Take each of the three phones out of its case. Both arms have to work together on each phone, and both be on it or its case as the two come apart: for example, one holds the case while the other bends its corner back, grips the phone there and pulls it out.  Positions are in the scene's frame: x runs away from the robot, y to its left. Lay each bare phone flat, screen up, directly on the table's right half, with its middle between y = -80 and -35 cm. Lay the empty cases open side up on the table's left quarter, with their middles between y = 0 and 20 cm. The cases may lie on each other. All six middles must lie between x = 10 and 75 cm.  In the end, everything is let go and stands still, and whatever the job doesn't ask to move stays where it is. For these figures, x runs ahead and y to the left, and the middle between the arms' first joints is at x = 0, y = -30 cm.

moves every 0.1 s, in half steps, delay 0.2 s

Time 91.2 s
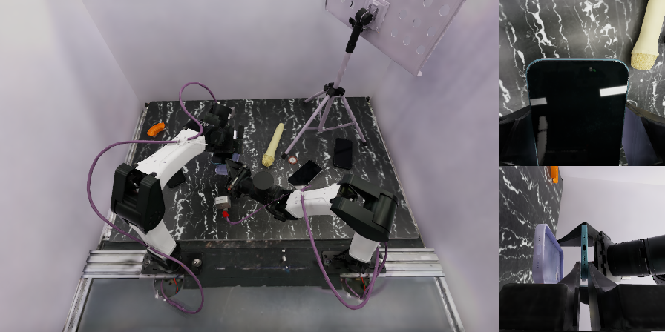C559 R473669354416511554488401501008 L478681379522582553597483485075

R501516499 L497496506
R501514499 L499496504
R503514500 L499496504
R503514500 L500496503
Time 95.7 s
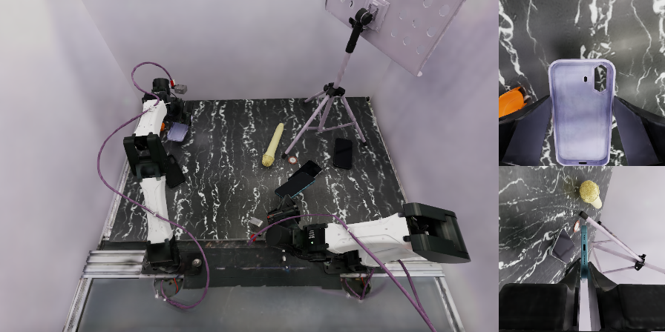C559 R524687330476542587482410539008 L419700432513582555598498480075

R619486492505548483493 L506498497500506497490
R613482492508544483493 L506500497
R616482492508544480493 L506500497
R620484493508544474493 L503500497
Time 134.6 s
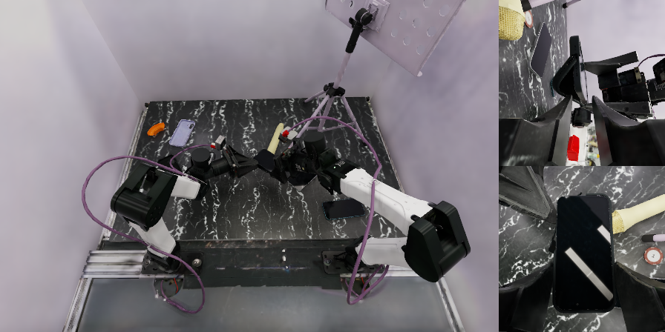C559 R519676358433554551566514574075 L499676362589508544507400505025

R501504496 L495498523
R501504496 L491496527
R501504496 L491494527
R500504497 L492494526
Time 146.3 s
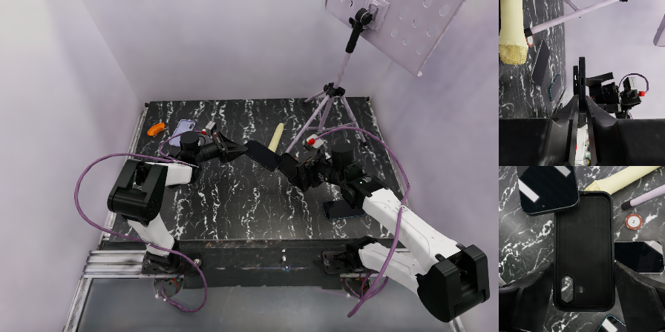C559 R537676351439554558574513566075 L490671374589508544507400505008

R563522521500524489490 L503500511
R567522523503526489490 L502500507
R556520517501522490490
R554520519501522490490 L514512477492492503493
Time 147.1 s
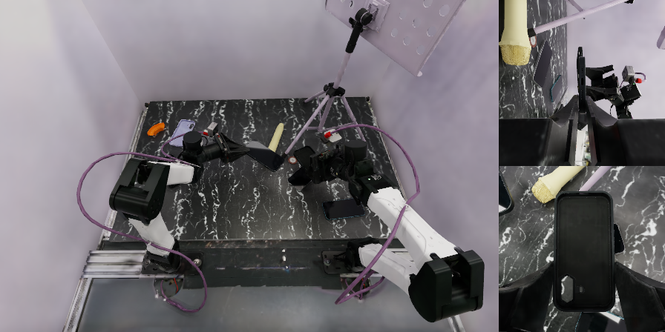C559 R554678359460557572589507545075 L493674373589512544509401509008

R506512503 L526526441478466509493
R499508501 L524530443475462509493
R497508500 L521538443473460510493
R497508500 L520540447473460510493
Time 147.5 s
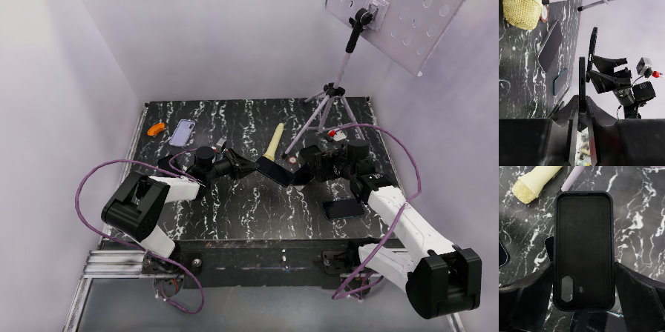C559 R559679360466559573592505539075 L501679360585522548514403520008

R497506500 L517538447475460509493
R499506501 L515538450475456509493
L510536455476458508493
L506538462479460505493
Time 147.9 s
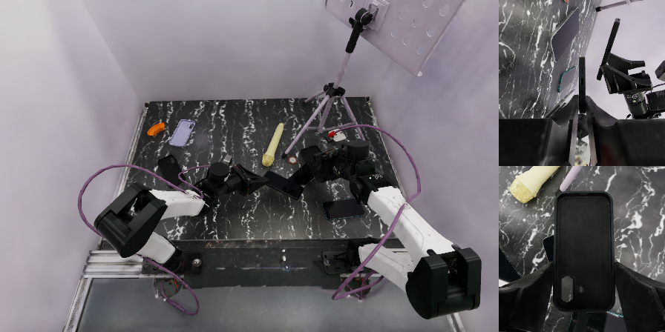C559 R559680361467559574592504539075 L508685348578534553519407533008

L499536475483462503493
L493534485486464503493
L490530490489468503493
L486534497492474500493
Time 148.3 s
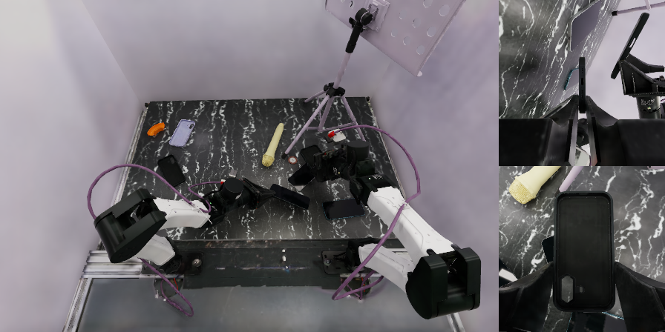C559 R559680361467558574592503539075 L513690339570543556519412544008

L483536503494478500493
L480536506496482499493
L485524505500484497493
L490510504501486493493
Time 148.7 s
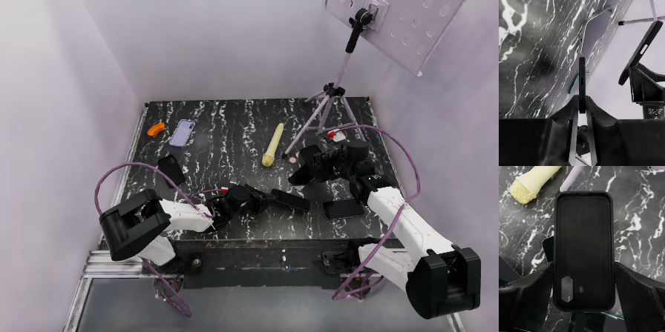C559 R559680361466558574592503539075 L513695337565549559519415549008

L496504504503488491493
L494508503503488491493
L493506504504488493493
L490500504504490493493
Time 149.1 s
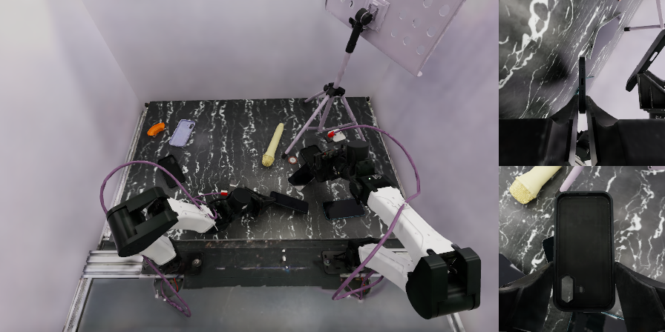C559 R559680361466558574592503539075 L513699336563551559519416551008

L489494506504490493493
L490490507505490491493
L489490506504490493493
L489492506504490493493
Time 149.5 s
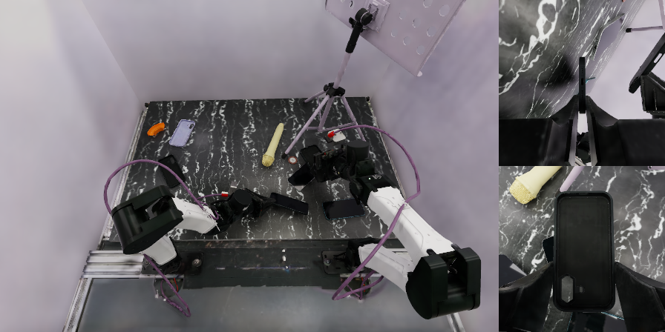C559 R559680361466558574592503539075 L514701336562551559519416551008

L490494504503492494493
L496490504503494494493
L502488504503496494493
L503490503
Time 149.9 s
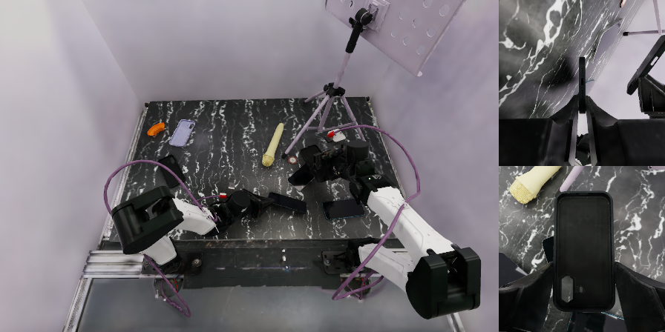C559 R559680361466558574592503539075 L512701336561550562516416551008

L501494501
hold
hold
hold
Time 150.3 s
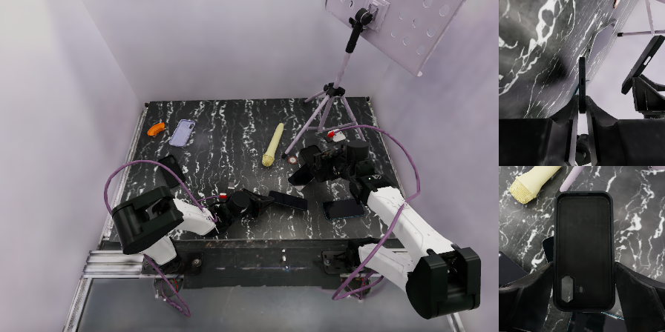C559 R559680361466558574592503539075 L512700337561547564513415551008

L499506499
L499512499
L499516499
L500522500
L500528500
L500528500
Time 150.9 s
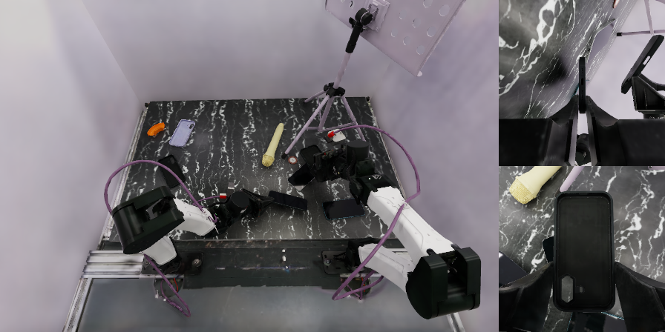C559 R559680361466558574592503539075 L512700337561547564513415550008

L499526499
L501524499
L501522499
L503524500
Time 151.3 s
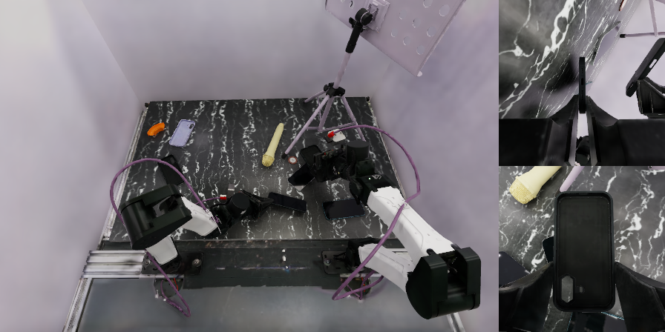C559 R559680361466558574592503539075 L512703337561547564513415551008

L501526499
L499528499
L497532497
L496536496497502506493
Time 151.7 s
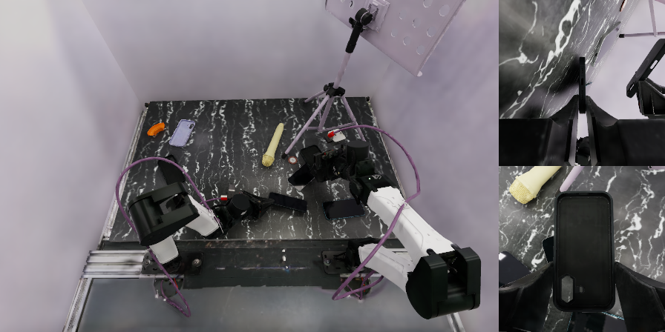C559 R559680361466558574592503539075 L512704337562546564512414550008

L494538494497502509493
L493544493496502510493
L490550493495502511493
L500500500500500500493
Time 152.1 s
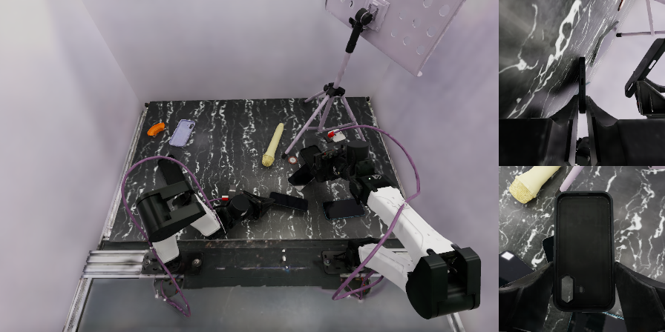C559 R559680361466558574592503539075 L513705338563543565509413549008

L500500500
hold
hold
hold
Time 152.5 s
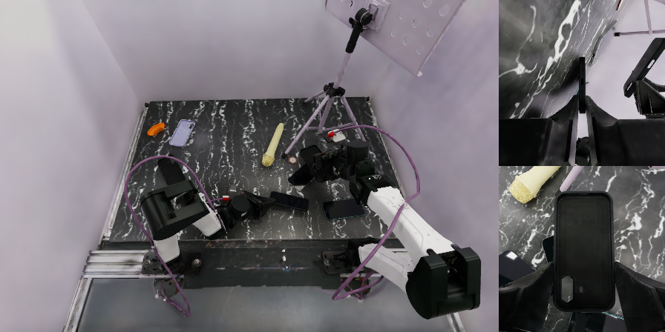C559 R559680361466558574592503539075 L514705338563542565508413548008

L499500499499500501518
L499500499499500501518
L500500500500500500534
L499504499500500503520
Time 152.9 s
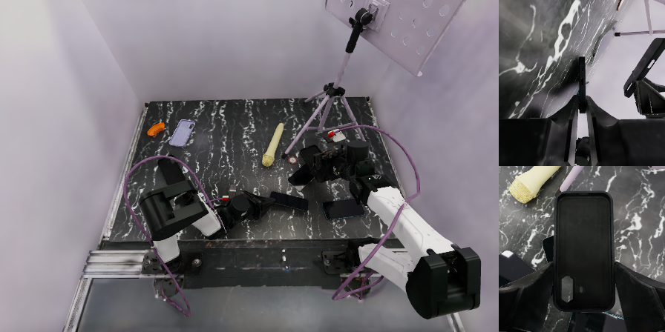C559 R559680361466558574592503539075 L514704338563542565508413548016

L499508499499500504525
L499508499499500504513
L499508499499500504509
L498516496497502506500
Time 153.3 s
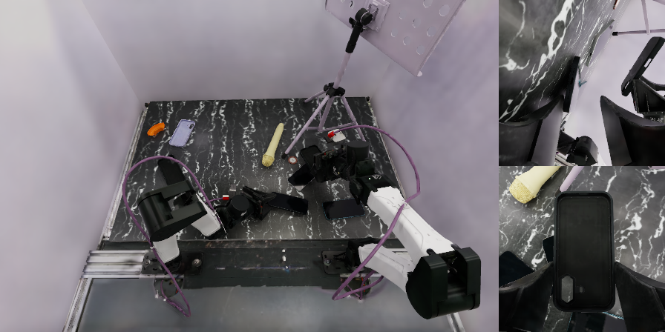C559 R559680361466558574592503539075 L514703338564540566507412547049

L498516496497502506500
L498516496496502504500
R470504494500492500490 L495516487496502504500
R440506487501486501490 L492514479496502504500
R416510481501480501490 L491512469496502504500
R439504491501488501490 L489512471
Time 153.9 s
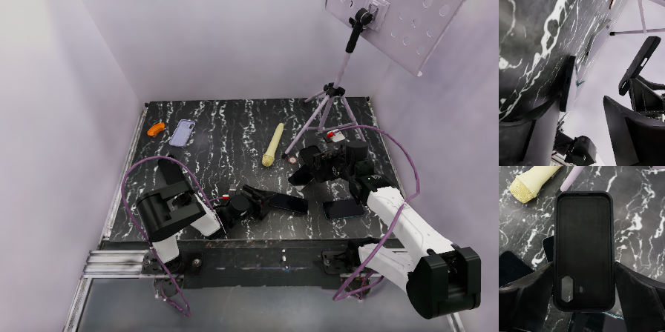C559 R557680360465559573591502541075 L514702339564540566506412547054

R442496500506490503490 L484506471
R438492504507492504490 L480498475
R419490500510486504490 L477492472
R434488503509490505490 L481490479
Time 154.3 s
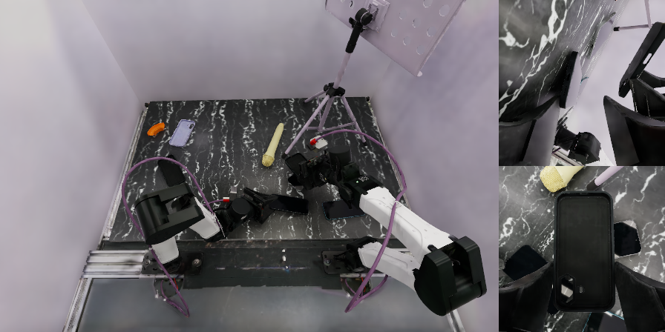C559 R545684356458561567586503551075 L514703335564541565509412547054

R435484507509492505490 L484472485
R432482510510492507490 L486462486501496499500
R414480509511486505490 L484454482
R427472513511488508490 L486464486
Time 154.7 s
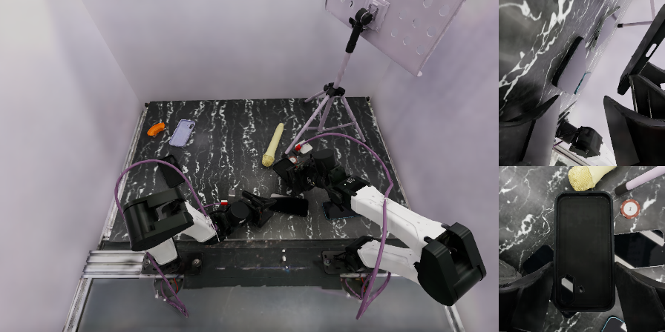C559 R535687352452563562581503559075 L513701331565543563510413549054

R424464519514490511490 L484480473500502503500
R420458520516490512490 L485494461500508506500
R401460516516486512490 L488490447500512506500
R417460514513488512490 L488488458500510503500
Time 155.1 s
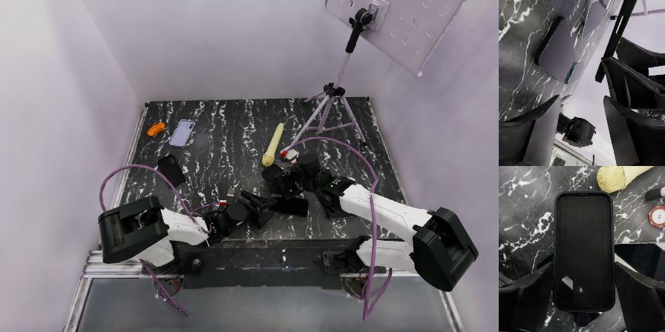C559 R525690349448565556575503566075 L513694327567541562509413548054

R418460516513490512490 L489496451500512503500
R414460517513490512490 L487508441502516504500
R398462513513486512490 L488514420500522506500
R414464512512488514490 L489508439501516501500
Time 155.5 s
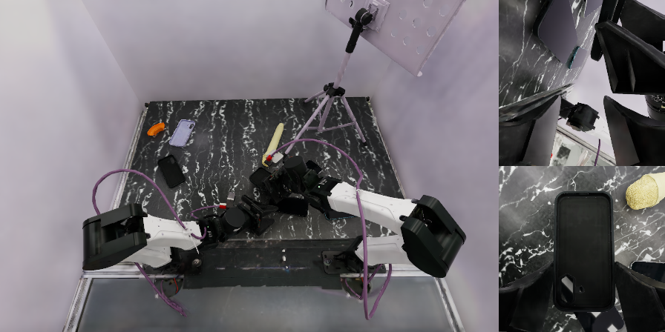C559 R514691347443564551568502573075 L513690319571541557513413547054

R417464512512490514490 L492502442503516500500
R413462513512488514490 L492504439503518500500
R391462509512484514490 L493506421501522501500
R410462510510486515490 L492502442501516499500
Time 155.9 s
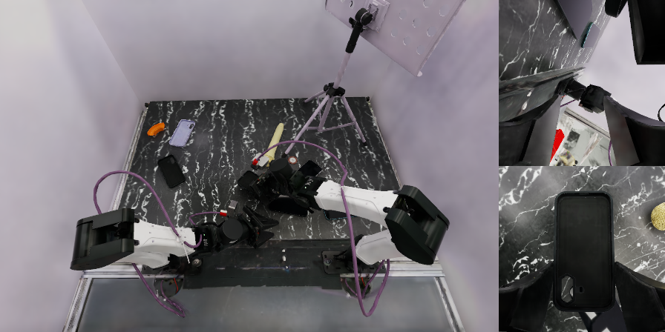C559 R503693345439564547562502578075 L513691307577542548520413545054

R412464507509486514490 L492502445501516499500
R410466508509486514490 L490506444501516501500
R391466504509480514490 L491506425501520501500
R410468502509484514490 L493504441501516499500
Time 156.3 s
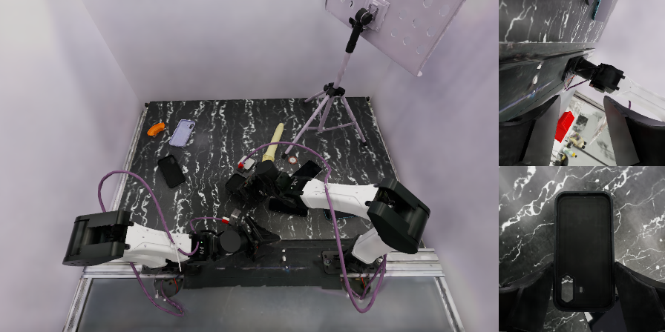C559 R492693344435564542556502583075 L514691296583542537525413542054

R411468500507482513490 L492504476
R408466500510480513490 L492506506
R388466498510476513490 L493504513501494499500
R411470498509480511490 L493502513501494499500
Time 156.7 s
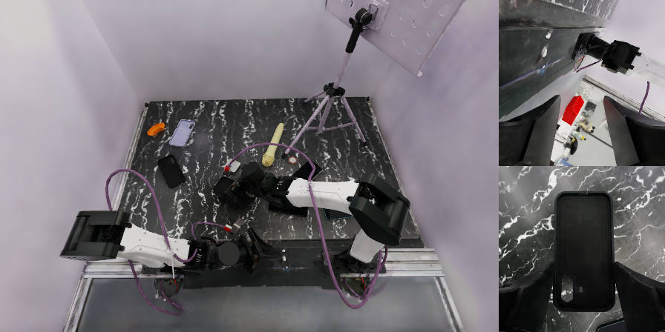C559 R481695342432563537550502587075 L514691285586543528530413539054

R412474493506480511490 L493502513501494499500
R411472495506480511490 L495500511
R392472494506476511490 L499496510
R414474492506478508490 L502492507
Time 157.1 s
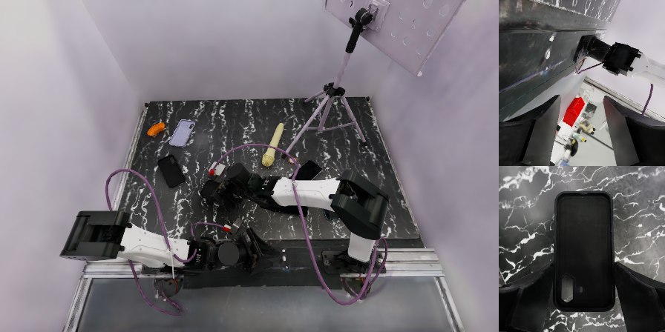C559 R469695340428562531542502591075 L513692286585543529531413539054

R421480487503478506490 L503492503
R421484487503478506490 L503494500
R404484488503476506490 L501496499
R423484487503478506490
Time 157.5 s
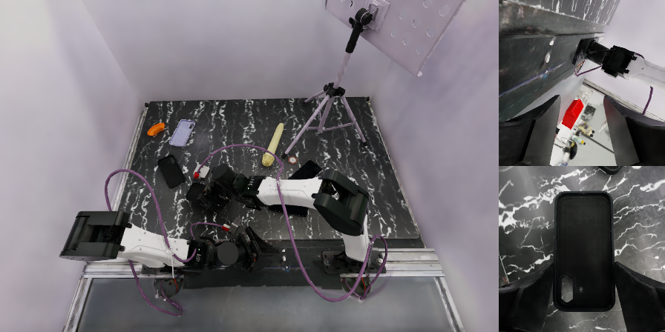C559 R456695338425561525533502594075 L513692287585543531529413539054

R425486483503478503490
R423486482503476503490
R404482485503474506490
R426484485503478506490
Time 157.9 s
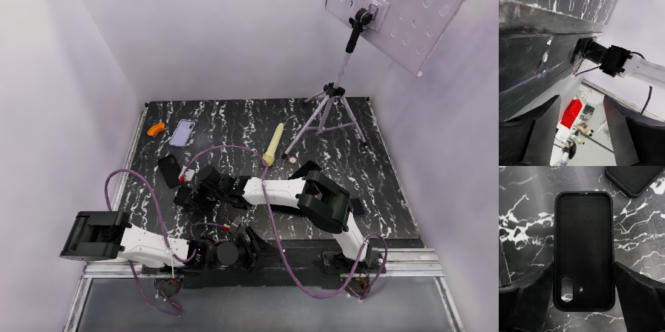C559 R445697336423561518524502597075 L513692287586542531528413540054

R430492480501478501490
R427492480501476501490
R409488482502474504490
R410500478502474504490
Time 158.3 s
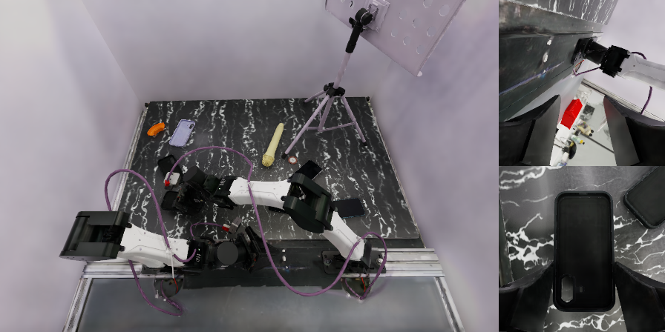C559 R433698334421560511516502599075 L513692287586542531529413540054

R427512475500474500490
R443514479500478500490
R467520485500484500490
R487518490500488500490
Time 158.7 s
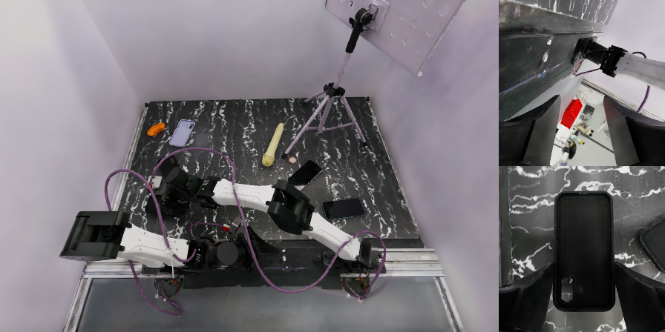C559 R419700332419559504505501600075 L513692287586542531529413540054

R494512494500492503490
R491500497502494504490
R493504499502494504490
R493510499502494504490
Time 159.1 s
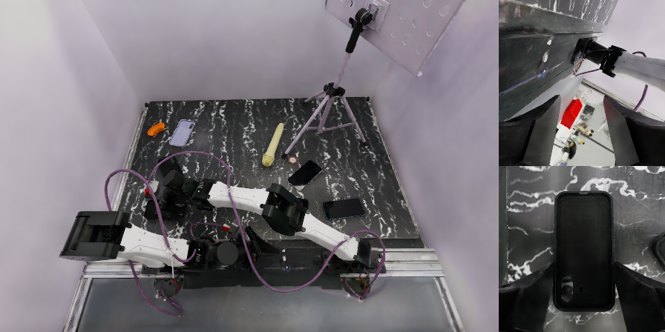C559 R417705330420561501502502600075 L513692287586542531529413540054

R493514499502494504490
R491516497500494506490
R491518497500494506490
R493522499500494506490
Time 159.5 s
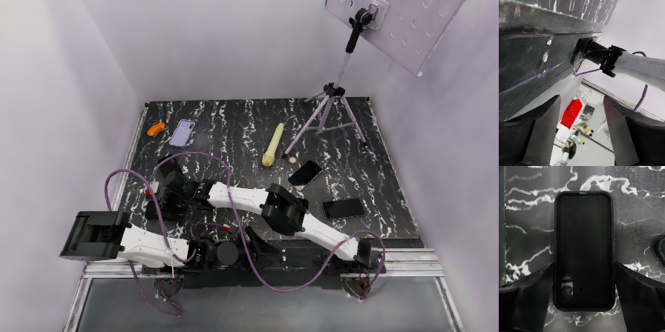C559 R417706330421561500502502600075 L513692287586542531529413540054

R494520497502496504490
R496518499
R496514499
R497514497
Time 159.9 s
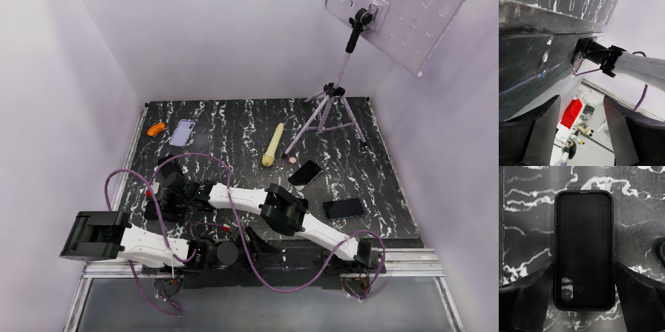C559 R417707330419559500501501600075 L513692287586542531529413540054

R497514497
R497514497
R497514497
R499514499
R499510499
R499506499
R499506499500496500516
R499506499500496500516
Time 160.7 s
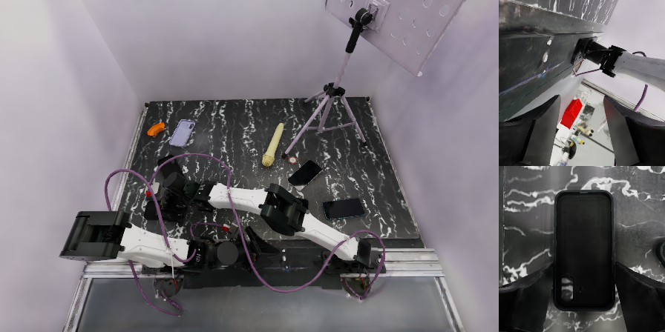C559 R416707330419559500501501600075 L513692287586542531529413540054

R499506499500496500515
R499506499
R499506499
R499506499
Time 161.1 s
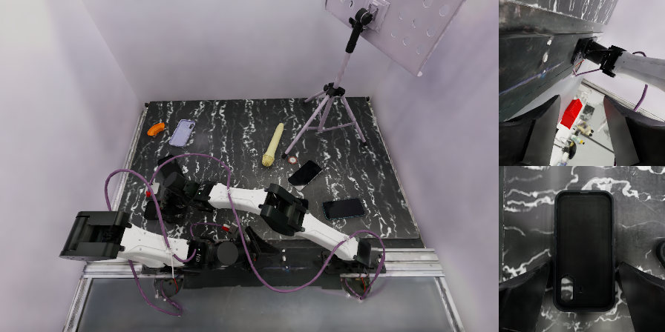C559 R416707330419559500501501600090 L513692287586542531529413540054

R499506499
R508480500
R517454500
R525432499
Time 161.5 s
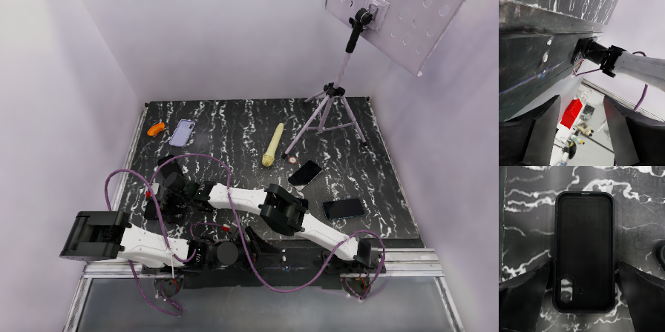C559 R416708330419558500499500600090 L513692287586542531529413540054

R534408499
R538386498
R538362501
R524370507502502507500
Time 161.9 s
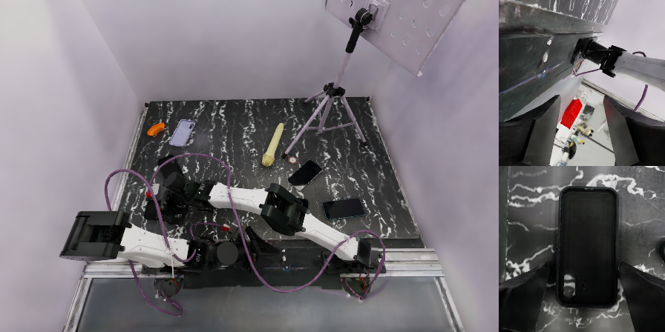C559 R418707329421561498498502600090 L513692287586542531529413540054

R519392510503502508500
R513422512503502508500
R512440514503504506500
R510442513503504506500
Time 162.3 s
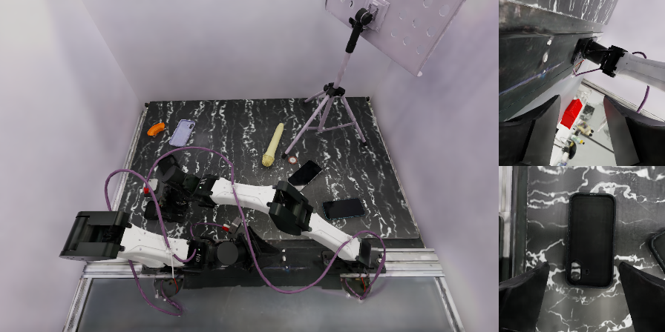C559 R420697328421561496497503600090 L513692287586542531529413540054

R510440513504504507500
R507440513503504508500
R503444511503502508500
R497458509503502508500
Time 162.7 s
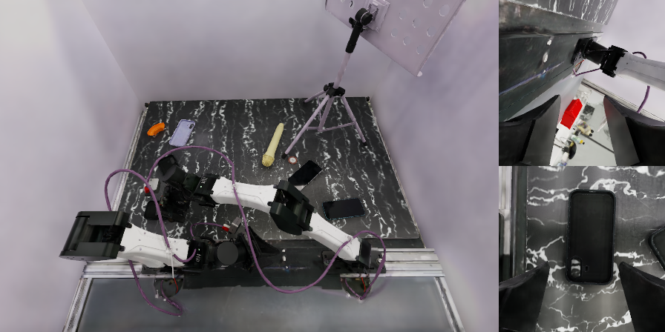C559 R422696328422562497498503600090 L513692287585542531529413540054

R497486503
R496506499
R497512497
R497512497
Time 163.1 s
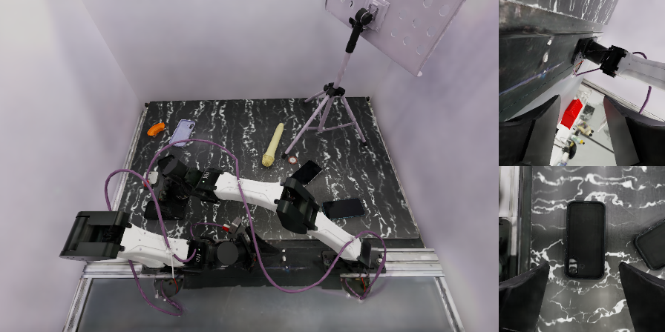C559 R422688329419558498499501600090 L513692287585542531529413540054

R497512497
R497512497
R496512499
R497510500
R497508500
R499508501
R499510501
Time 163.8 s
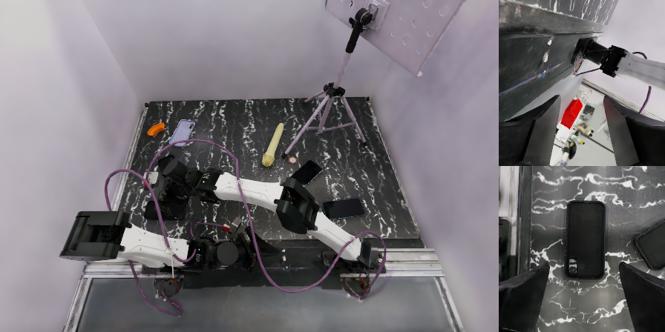C559 R422689330419558498499501600090 L513692287585542531529413540054

R500510500
R500510500
R500510500
R501510501
R501510501
R500510500
R500508500
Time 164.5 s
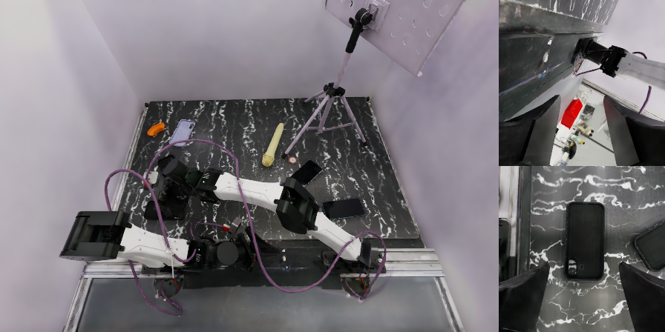C559 R422689330419558499499501600090 L513692287585542531529413540054

R500504500
hold
R500496500
R500496500
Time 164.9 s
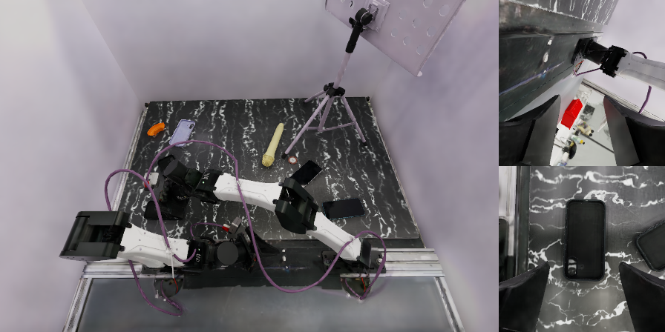C559 R422690330419559498499501600090 L513692287585542531529413540054

R500494500
R500496500
R500496500
R500496500
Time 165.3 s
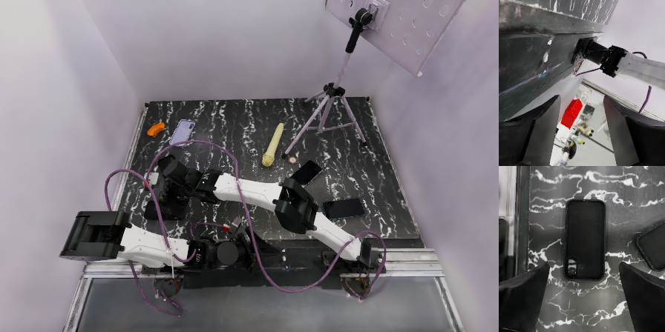C559 R422690330419559498499501600090 L513692287585542531529413540054

done
